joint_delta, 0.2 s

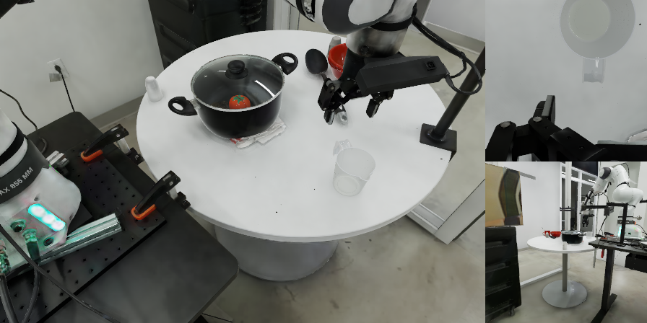R joints -34 34 7 -111 -7 145 -79, 551 -280 149, 0 1 -100, -83 56 1, 88. Camera 59 -467 582, 45 47 -76, 69 -72 -4

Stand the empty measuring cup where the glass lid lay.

done
